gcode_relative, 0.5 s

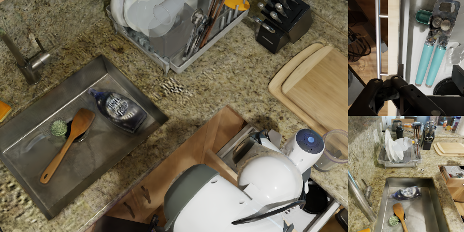R 367 -246 171, -1 0 -100, 84 -54 -1, 70. Camera -13 4 1319, 43 9 -90, 19 -98 0

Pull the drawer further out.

G91 G1 X-5.4 Y1.2 Z-53.8 A0.4 B0.1 C0.1 S69.8
